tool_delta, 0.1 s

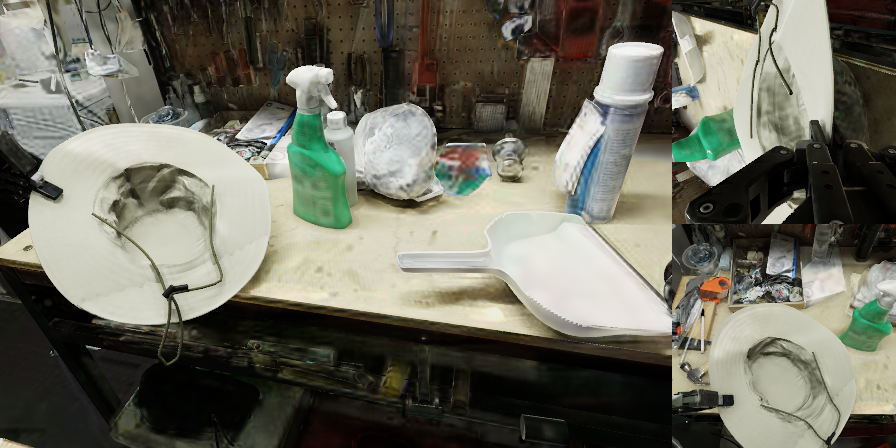R -444 284 543, 79 61 -6, -59 79 19, 8. Camera 430, -5 57 82, 100 9 0

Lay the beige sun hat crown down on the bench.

R501504517507503500492
